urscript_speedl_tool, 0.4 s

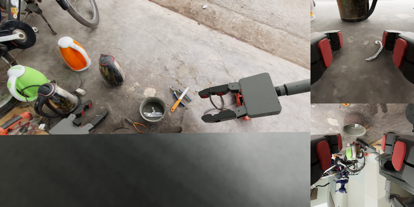R 244 677 289, -85 53 0, 0 -1 -100, 106. L -377 904 376, 42 35 84, 88 8 -48, 106. Base. Camera 931, 0 91 41, 100 0 0

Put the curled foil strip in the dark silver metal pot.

speedl(in_tool([0.000, 0.000, 0.000, 0.00, 0.00, 0.00]), a=5) # right
rq_move(0) # right
speedl(in_tool([-0.002, -0.012, 0.001, 0.01, -0.02, -0.05]), a=5) # left
rq_move(0) # left
set_base([0.000, 0.000, 0.000])
